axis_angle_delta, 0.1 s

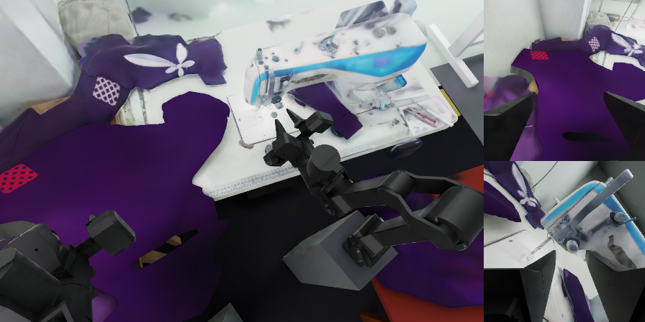R 357 -267 126, 96 -28 -8, -13 -65 75, 38. L 351 229 277, 77 -1 -63, -1 -100 0, 86. Camera 135 42 755, 29 -23 -93, -62 -79 0

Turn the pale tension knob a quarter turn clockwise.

right position: 0.0 0.0 0.0; rotation: -0.97 -0.15 -0.17 0.2; gripper: 3.7
left position: 0.0 0.0 0.0; rotation: 0.17 -0.30 -0.94 0.1
